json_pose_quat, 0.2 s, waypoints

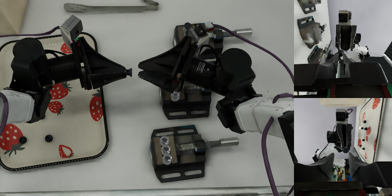R 332 -4 176, 40 92 -3, -1 -3 -100, 40. L 334 51 162, 28 -96 -5, 7 -3 100, 10. Camera -5 5 857, 37 -2 -93, -1 -100 2
{"right": {"position": [0.332, -0.004, 0.176], "rotation": [0.682, -0.702, 0.144, -0.144], "gripper": 0.040}, "left": {"position": [0.334, 0.051, 0.162], "rotation": [0.684, 0.715, 0.122, 0.077], "gripper": 0.010}}

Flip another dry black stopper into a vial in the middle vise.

{"right": {"position": [0.334, 0.005, 0.175], "rotation": [0.687, -0.695, 0.156, -0.143]}, "left": {"position": [0.330, 0.050, 0.175], "rotation": [0.699, 0.702, 0.104, 0.089], "gripper": 0.000}}
